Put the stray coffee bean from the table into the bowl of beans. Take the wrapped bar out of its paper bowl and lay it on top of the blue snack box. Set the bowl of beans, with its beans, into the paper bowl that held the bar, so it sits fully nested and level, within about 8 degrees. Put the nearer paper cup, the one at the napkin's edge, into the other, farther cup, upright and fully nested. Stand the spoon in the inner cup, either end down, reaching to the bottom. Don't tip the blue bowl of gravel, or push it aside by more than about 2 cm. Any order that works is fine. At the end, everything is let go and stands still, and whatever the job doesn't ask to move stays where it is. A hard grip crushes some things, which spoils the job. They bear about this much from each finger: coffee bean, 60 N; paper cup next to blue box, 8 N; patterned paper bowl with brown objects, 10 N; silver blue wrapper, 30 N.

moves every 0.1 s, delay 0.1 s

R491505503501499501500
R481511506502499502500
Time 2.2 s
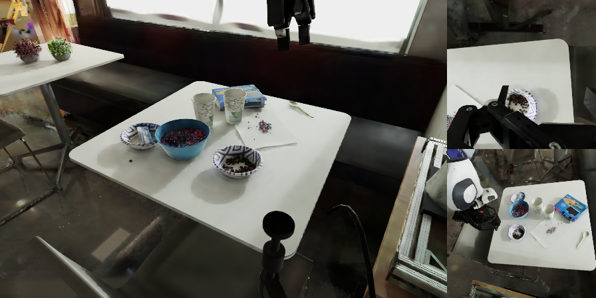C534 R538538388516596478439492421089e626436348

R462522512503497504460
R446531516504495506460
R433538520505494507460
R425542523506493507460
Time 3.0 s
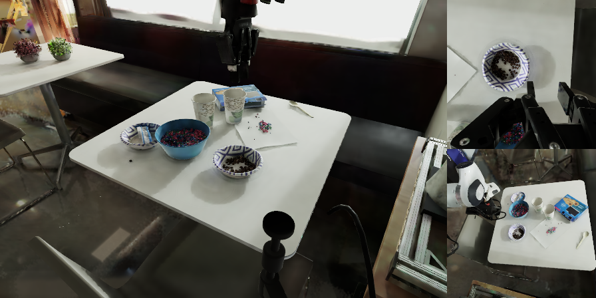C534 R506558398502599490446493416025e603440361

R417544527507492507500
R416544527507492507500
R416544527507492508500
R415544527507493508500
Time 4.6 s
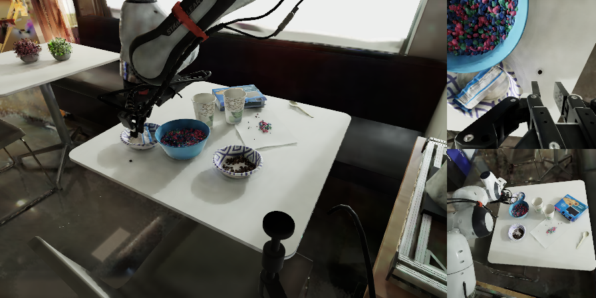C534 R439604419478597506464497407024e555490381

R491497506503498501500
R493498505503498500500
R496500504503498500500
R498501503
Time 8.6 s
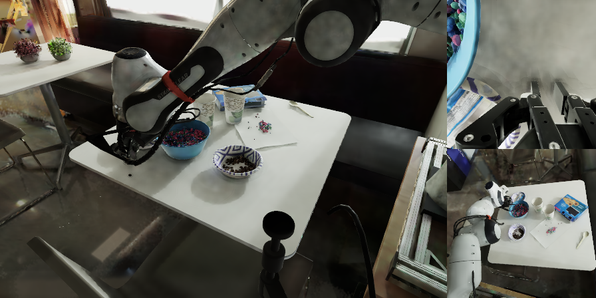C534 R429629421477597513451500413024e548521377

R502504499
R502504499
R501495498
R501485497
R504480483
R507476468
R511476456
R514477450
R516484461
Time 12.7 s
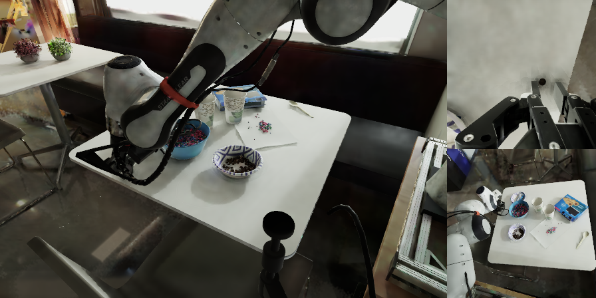C534 R431629403478597513450500413020e546511370

R508501500500499500480
R507501497500499500491
R507501497
R507501497
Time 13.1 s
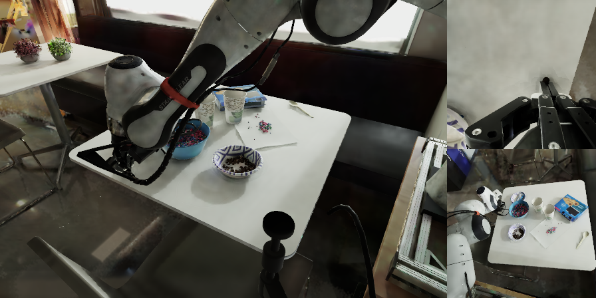C534 R431629404478597513450500413004e546511370

R509491496
R512481495
R523465493
R532448491
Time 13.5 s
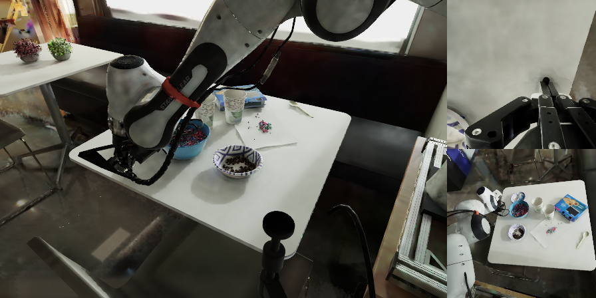C534 R433628404478597513450500413004e547506370

R553448490499499497497
R574454489498499495497
R590464488497499494497
R599470488497498494497
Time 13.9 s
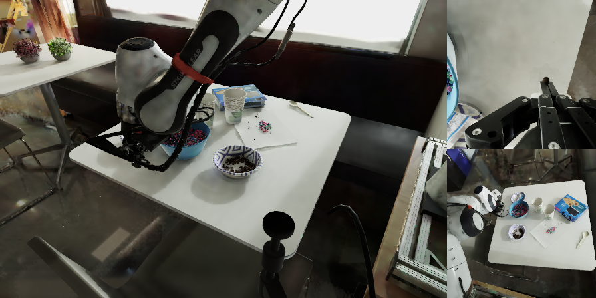C534 R446619402480597512449500414004e551490370

R602473488497497494497
R602473487497496494497
R600473490496495494497
R597473492496495495497
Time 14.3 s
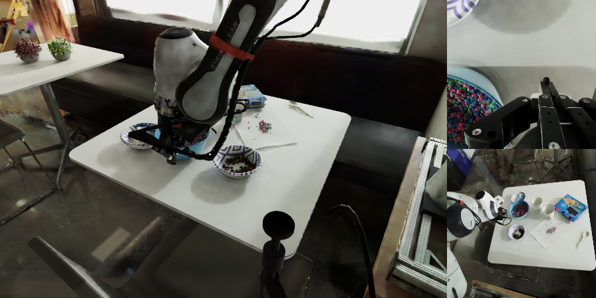C534 R473616402488599509448501415004e560473371

R594475499496495495497
R590478505496495496497
R579486516496494497497
R569494524496494497497
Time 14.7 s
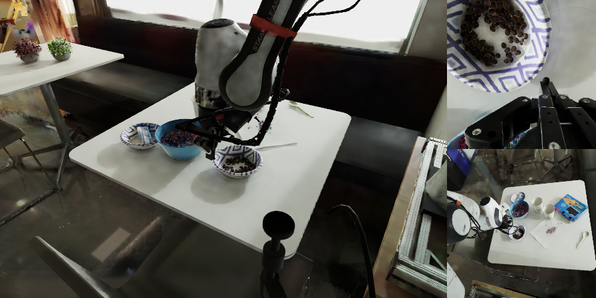C534 R499614405494600506448502415004e570463374

R549506521497495499497
R532516515498495500497
R514521503498495501497
R502525496499495502497
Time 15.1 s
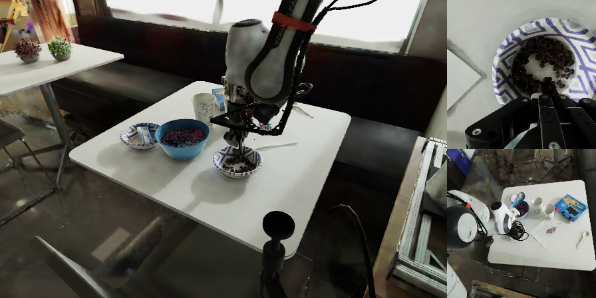C534 R514618414498600504448502414004e574461380

R496518493499495502497
R493510494499495502497
R490502496499495502497
R489497498500496502497
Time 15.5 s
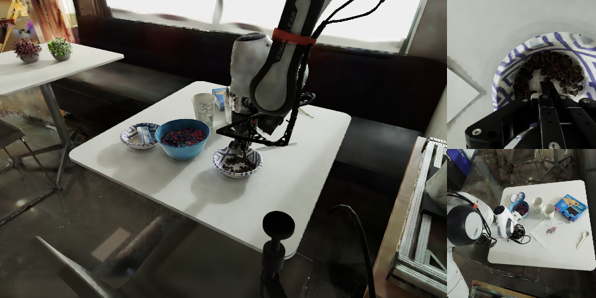C534 R516624412498600503449501414004e572464382

R489495498500496503497
R490495497500496502497
R493496497499496502497
R496497499
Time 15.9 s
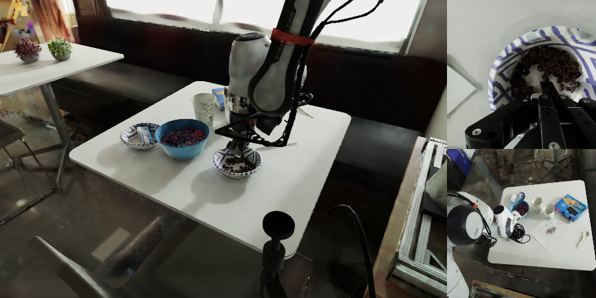C534 R513623412496600503451501413004e571465382

R499498500
R501498502
hold
hold
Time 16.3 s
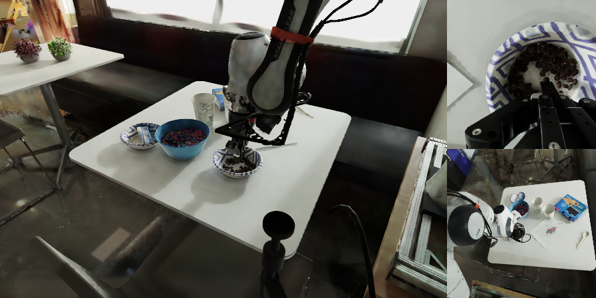C534 R513623412496600502452500412004e572465383

hold
hold
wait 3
R501499500500500500517
R501499499500500500517
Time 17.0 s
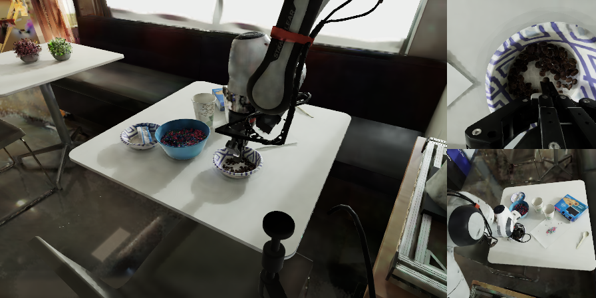C534 R513623412495600502452500412006e572464383

R501499499500500500515
R501499499500500500505
R501488500
R501477502
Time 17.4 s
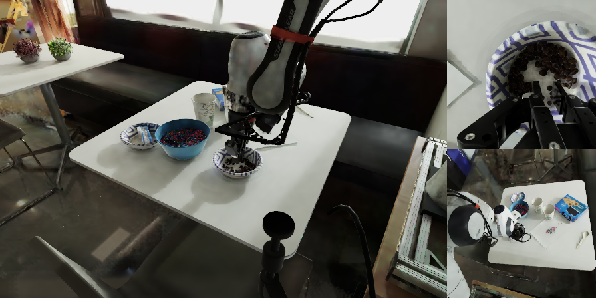C534 R512623412495600502452500412021e573463383

R502461518500503499520
R505450532499505498520
R507448552498507497516
R506450566498509497506
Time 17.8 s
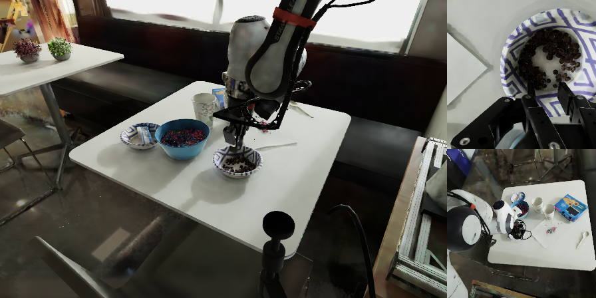C534 R512611421495600504449500414041e578459383

R503458574497510497500
R501465576497510497500
R498473578496510497500
R497478580496510497500
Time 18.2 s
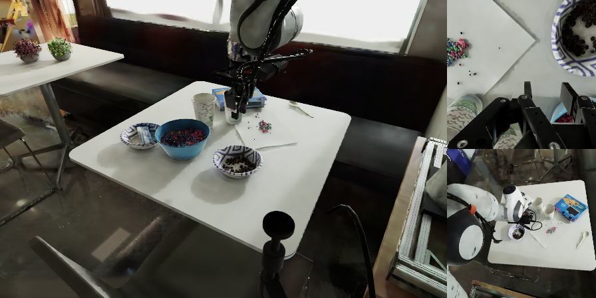C534 R515597444496600504440501420041e585456386

R495485583496510497500
R493493585496510497500
R492504583496509497500
R491512581496508497500
